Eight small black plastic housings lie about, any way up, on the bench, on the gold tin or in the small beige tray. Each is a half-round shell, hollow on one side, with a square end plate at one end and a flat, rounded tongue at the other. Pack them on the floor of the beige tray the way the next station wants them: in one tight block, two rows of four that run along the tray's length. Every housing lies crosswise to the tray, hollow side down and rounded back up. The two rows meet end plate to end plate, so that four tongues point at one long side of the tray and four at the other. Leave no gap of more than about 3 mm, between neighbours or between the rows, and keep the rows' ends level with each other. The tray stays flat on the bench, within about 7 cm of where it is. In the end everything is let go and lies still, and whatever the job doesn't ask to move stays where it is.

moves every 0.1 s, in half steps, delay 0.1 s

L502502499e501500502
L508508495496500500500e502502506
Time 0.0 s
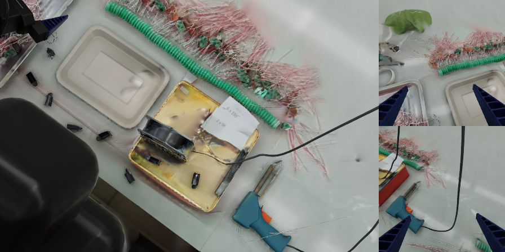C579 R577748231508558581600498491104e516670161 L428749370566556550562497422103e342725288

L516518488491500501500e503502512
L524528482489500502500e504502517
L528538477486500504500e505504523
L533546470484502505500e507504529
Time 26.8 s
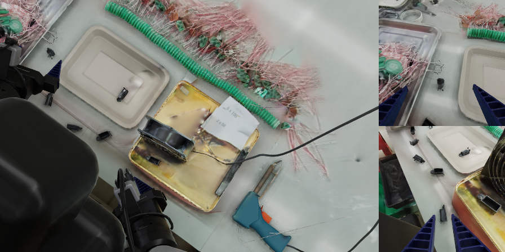C579 R465786276464563569589500546027e544706210 L412783351529554579594500465103e353707334

R496528509
R496528509e483524477
R496528509e481524470
R498528508
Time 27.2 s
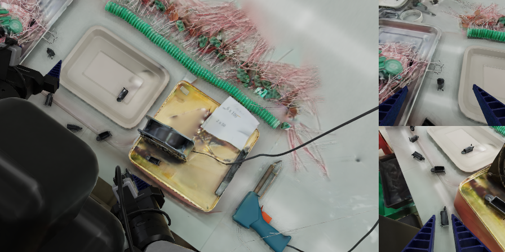C579 R464791277464563569589500546027e541710210 L412783351529554579594500465103e353707334

R496528509
R497522507
R498520508e485516484
R495518508e483518480
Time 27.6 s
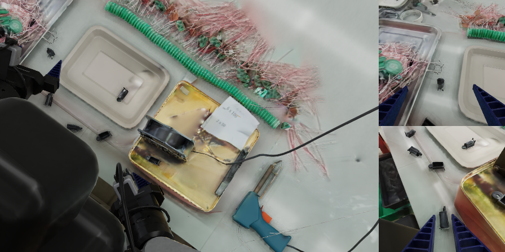C579 R463796279464563569589500546027e539714208 L412783351529554579594500465103e353707334

R499514506
R499512503
R499512503
R499508503500500500491
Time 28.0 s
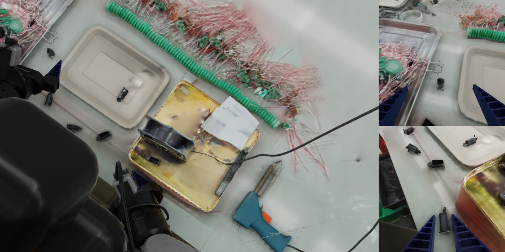C579 R463798280465563569589500546027e537716207 L412783351529554579594500465103e353707334

R501504502500500500491
R500502500500500500486e494502487
R500500500500500500491e493502485
R502500499498500501495
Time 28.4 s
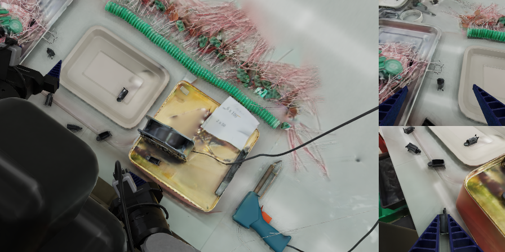C579 R463799280464563569589500546012e537717206 L412783351529554579594500465103e353707334

hold
R502496499
R500490500
R500478500
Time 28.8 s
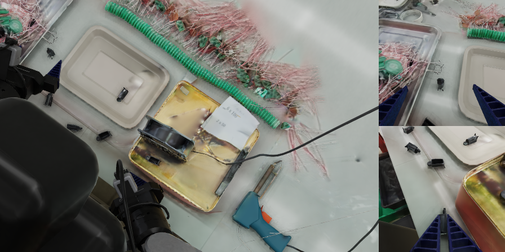C579 R463798280464563569589500546012e537716206 L412783351529554579594500465103e353707334

R498470501
R498468501
R498468501e504490488
R498476501e501494487
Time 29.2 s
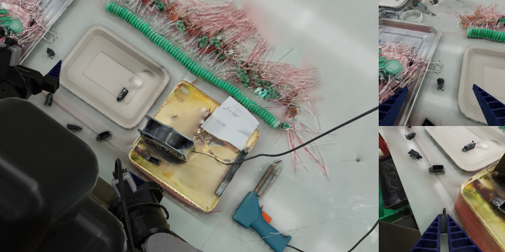C579 R463793280464563569589500546012e538714205 L412783351529554579594500465103e353707334

R498486501
R498496501
hold
hold
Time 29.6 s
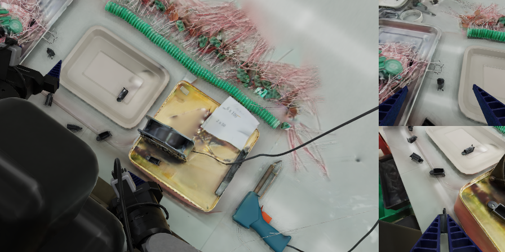C579 R463791280464563569589500546012e539713205 L412783351529554579594500465103e353707334

hold
R496496505e499502503
R484488512502494506500e505498516
R468474525501488513500e515492535
R455462534503482519500e521484555
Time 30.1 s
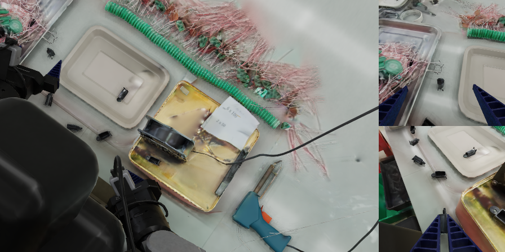C579 R460789282459562567587504549012e540712209 L412783351529554579594500465103e353707334

R444448538503476524500e525476569
R442438535502470525500e526466578
R441428530499468524500e526454585
R441422523496468524500e521446589
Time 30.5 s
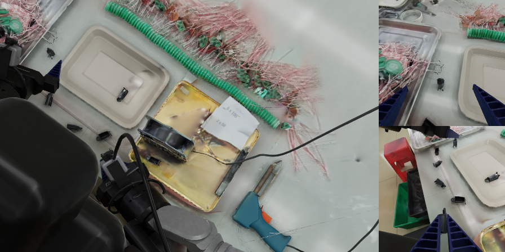C579 R448777289437552557574520564012e544705223 L412783351529554579594500465103e353707334

R441414512495466525500e515436587
R447410503493466523500e511428583
R456414495493470519500e505424575
R463420490491472515500e499426565
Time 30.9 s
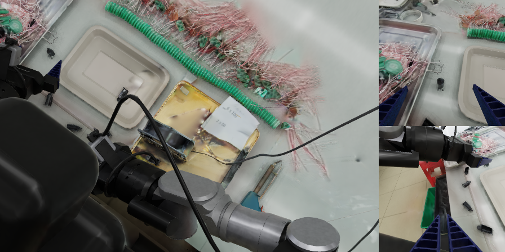C579 R437760290418542538554536577012e547693239 L412783351529554579594500465103e353707334

R469426484491474513500e494430554
R478438488494480509500e492438543
R485452491494486506500e492450531
R488472493495492503500e494470520
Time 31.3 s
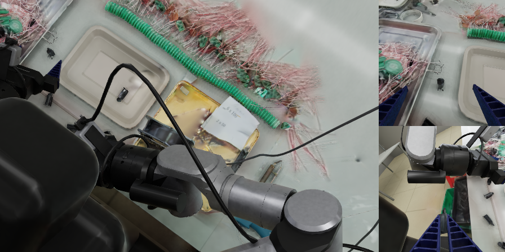C579 R432747287410538523539544581012e546682248 L412783351529554579594500465103e353707334

R495488496e497488507
R498496497
R498498497
hold
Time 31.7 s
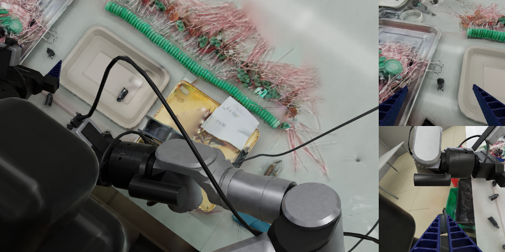C579 R431746287410537522538545581012e545679250 L412783351529554579594500465103e353707334

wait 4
R500502504503498501500e499502503
R501508521508496497500e495506510
R504522543511494495500e487510525
R504530562517490494500e480516536
R507542578520488490500e475520542
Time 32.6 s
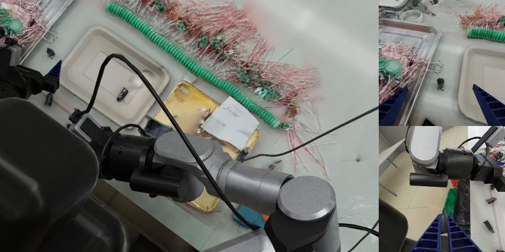C579 R431749293410538519534537586012e543681254 L412783351529554579594500465103e353707334

R509548589522488486500e467524549
R511554595521486482500e462526553
R514560600519486478500e456528554
R517562605518488477500e452528552
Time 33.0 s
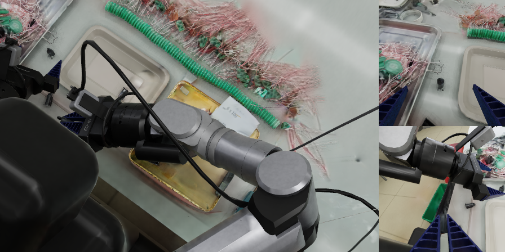C579 R433760310413547515527520594012e535686264 L412783351529554579594500465103e353707334

R523564604516492473500e449526549
R529562600513494473500e450524544
R530556595511498472500e449522539
R532546587509502473500e454518532
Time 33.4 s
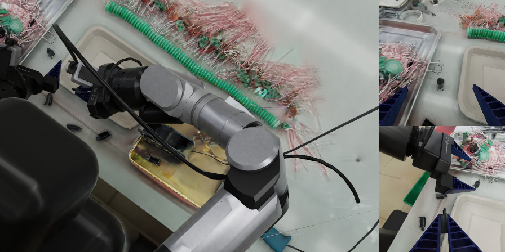C579 R438773329423562515524506597012e526690273 L412783351529554579594500465103e353707334

R530536569507502477500e461516525
R526526552504502483500e470512517
R515516531502504492500e482508509
R507506515e493504504
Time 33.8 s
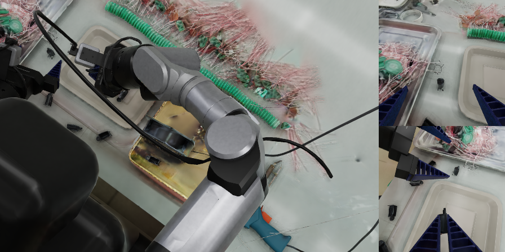C579 R442779339431570517525500597012e519693277 L412783351529554579594500465103e353707334

R502502506
hold
hold
hold
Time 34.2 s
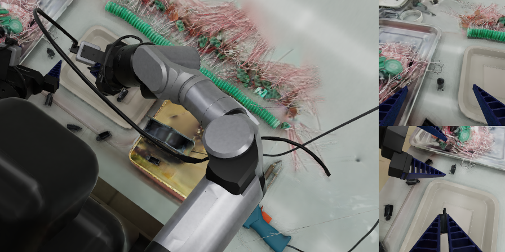C579 R443780340432571518526500597012e518694278 L412783351529554579594500465103e353707334

hold
R498512501
R498522501
R500528500
R503530501
R503530501
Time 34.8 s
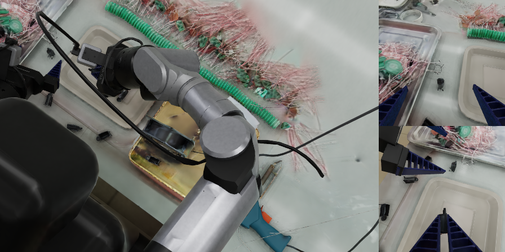C579 R443785340432571518526500597012e517697278 L412783351529554579594500465103e353707334

R500524500
R500524500
R500526500
R501530502
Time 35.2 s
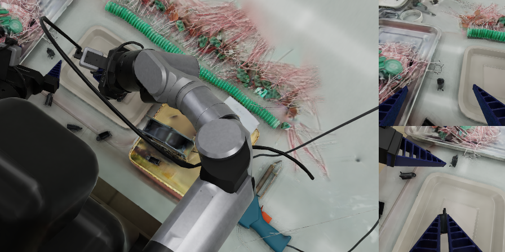C579 R443790340432571518526500597012e515701277 L412783351529554579594500465103e353707334

R501526502
R501524502
R501520502
R500514500
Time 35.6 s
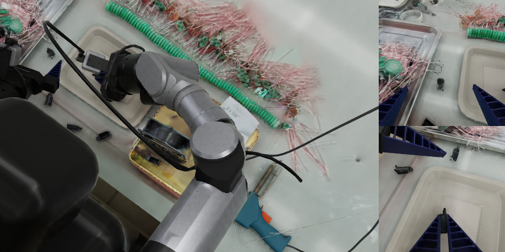C579 R443795340432571518525500597012e512705277 L412783351529554579594500465103e353707334

R500512500
R500512500
R500508500
hold
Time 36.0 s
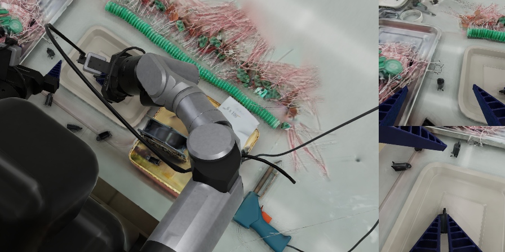C579 R443798340432571518526500597012e511707276 L412783351529554579594500465103e353707334

R498500501500500500508
R498500501500500500508
R500494500500500500506
R500488500
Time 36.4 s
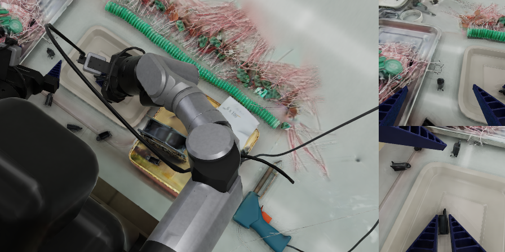C579 R443797340432571518526500597019e511707276 L412783351529554579594500465103e353707334

R501478502
R501472502
R501470502
R501470502
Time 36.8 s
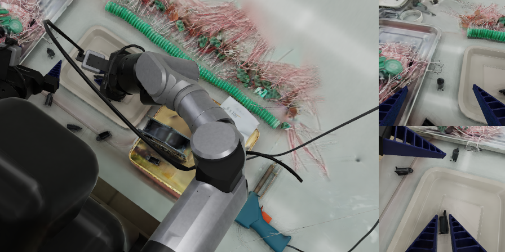C579 R443793340432571518526500597019e513704277 L412783351529554579594500465103e353707334

R503482501
R503494501
hold
hold
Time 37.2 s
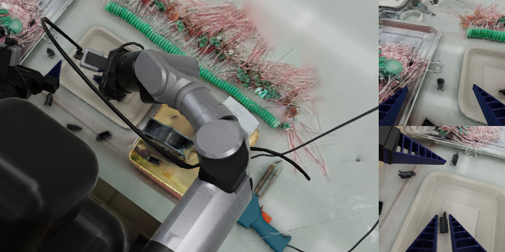C579 R443790340432571518526500597019e516701277 L412783351529554579594500465103e353707334

hold
R516496506499504498500e506494498
R557486518498514497500e526482493
R610470534497528492500e552462481
R655452546497542492500e571444469
R681430546498550494500e579430457
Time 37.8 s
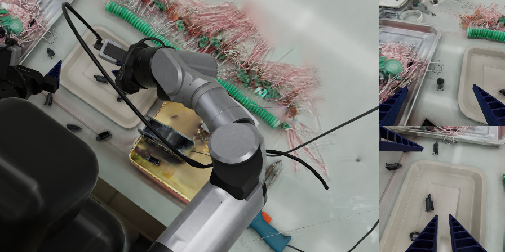C579 R463785346439574529544501590019e525694272 L412783351529554579594500465103e353707334

R698412539498556494500e581420441
R699396529502558496500e576416430
R684386518506556501500e566416422
R661388504507552503500e551424420
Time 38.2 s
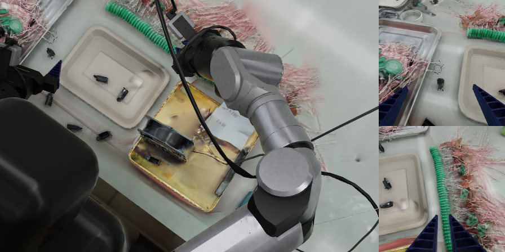C579 R505764353458575552577500563019e539679260 L412783351529554579594500465103e353707334

R632400494508546505500e538438426
R595420489508534505500e525452439
R554452492505520504500e514472463
R518480495501506502500e505490485
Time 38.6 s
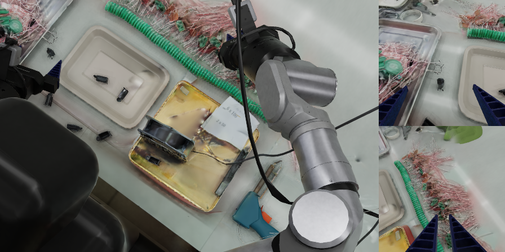C579 R526748351471571564591500541019e546668248 L412783351529554579594500465103e353707334

R501496497
hold
hold
hold
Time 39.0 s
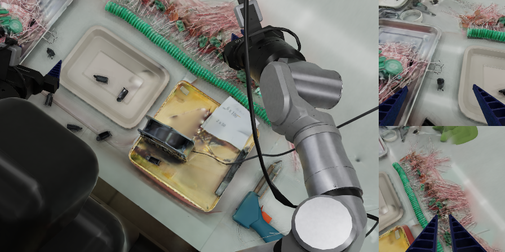C579 R526748351471571564591500541019e546668247 L412783351529554579594500465103e353708334

L502516506503502498480
L504530514505506497480
L501542516506508498468
L502542518509508499478e498522482
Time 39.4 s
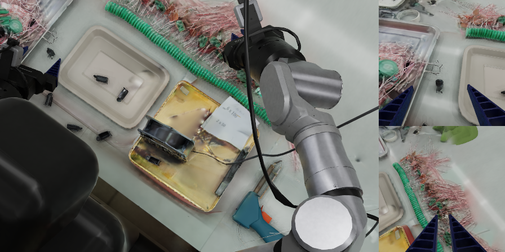C579 R526748351471571564591500541019e546668247 L413788353533551579593499462077e354709333

L501538513509506499468e495522482
L499530513508506497478
L501522509508508497468
L497518507506508498478
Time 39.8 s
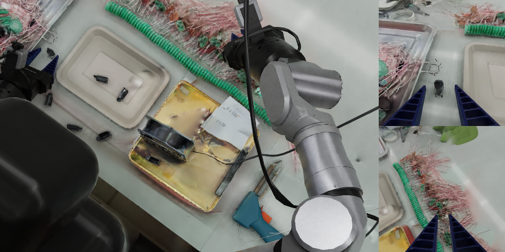C579 R526747351471571564591500541019e546668247 L414794356538545581591500458038e354713331

L498514504504504500488
L499512506
L501508502500502500491
L498504501500502500491
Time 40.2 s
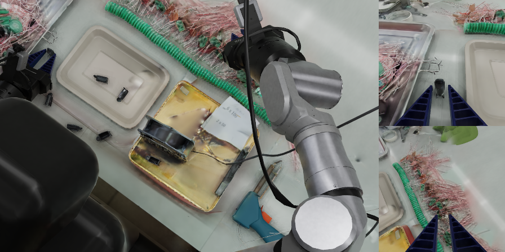C579 R526747351471571564591500541019e546668247 L414796356540544580590500456023e355714330

L498500501500500500486
L498500501500500500490
L500500500500500500494
L498500501500500500495
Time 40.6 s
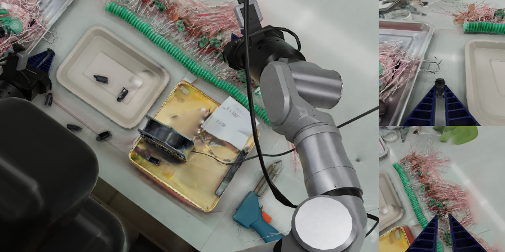C579 R526748351471571564591500541019e546668247 L414796356540544580589500455014e354714330

L500494500500500500495
L500488500500500500504
L500478500
L500472500
L502482499
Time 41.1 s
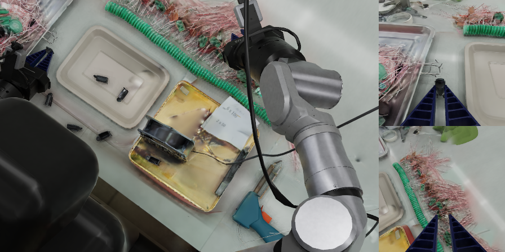C579 R526748351471571564591500541019e546668247 L414793356540544580589500455014e354712331

L502494499
hold
hold
L510490496487500509500
L522480493473502517500
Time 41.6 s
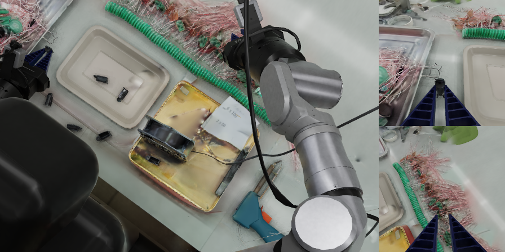C579 R526748351471571564591500541019e546668247 L413792356538549578590502456014e354709333

L555476489469504515500
L570484484469504515500
L578488481468504513500
L579488483468504513500
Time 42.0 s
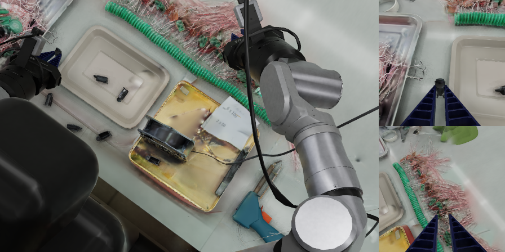C579 R526748351471571564591500541019e546668247 L424790353531571564588503454014e359703340

L582490483469504515500
L583490485471504514500
L581492489471504514500
L579494490469504515500
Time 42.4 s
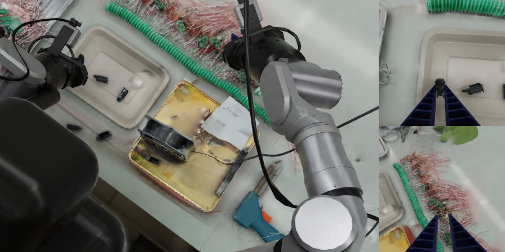C579 R526748351471571564591500541019e546668247 L438790347521588543587503450014e373701347

L580494492470504517500
L578494493472502516500
L576498492472502516500
L575500490470502517500
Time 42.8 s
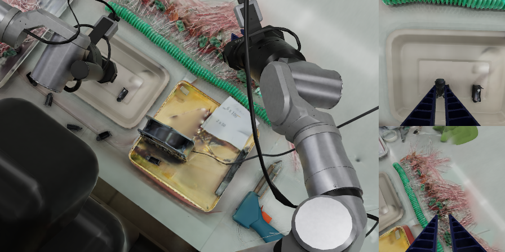C579 R526748351471571564591500541019e546668247 L452790343510597521584503446014e389700351

L568504492470500517500
L561506495470500517500
L546512497470500519500
L536514501470498519500
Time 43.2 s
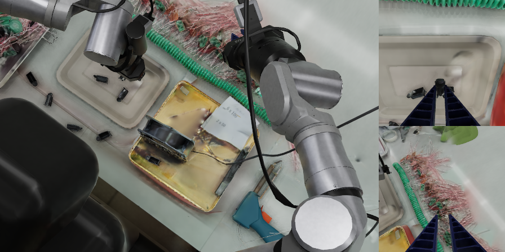C579 R526748351471571564591500541019e546668247 L464792340496600497582501443014e407702349

L521518503470498519500
L512520504470498519500
L503520505476498515500
L502518506485496510500
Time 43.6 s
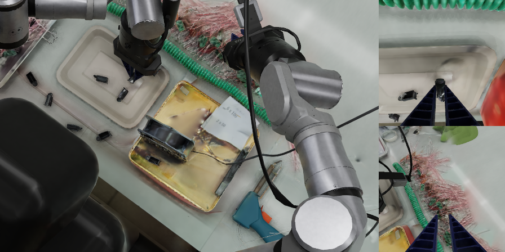C579 R526748351471571564591500541019e546668247 L467796339484596476581499442014e421705343

L499516506494498506500
L501512502
L501508502
L500504500
